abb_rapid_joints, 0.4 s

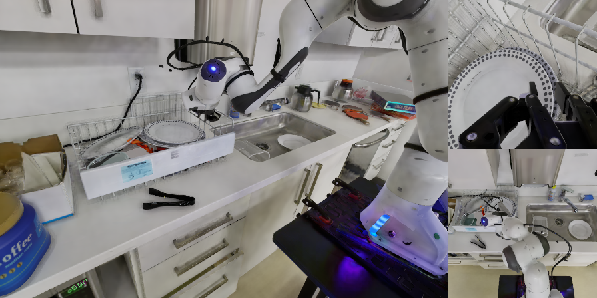R joints 13 29 14 -107 -79 139 -37, 688 227 318, 64 -34 -69, -72 -59 -37, 29. Camera -38 701 669, 66 -56 -50, -60 -79 9
MoveAbsJ [13.0,29.4,13.7,-106.6,-79.0,139.2,-36.6], vmax, fine, tool0;
g_MoveTo 29.4;

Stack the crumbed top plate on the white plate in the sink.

MoveAbsJ [13.8,34.9,11.7,-102.9,-84.6,141.5,-33.4], vmax, fine, tool0;
g_MoveTo 30.3;
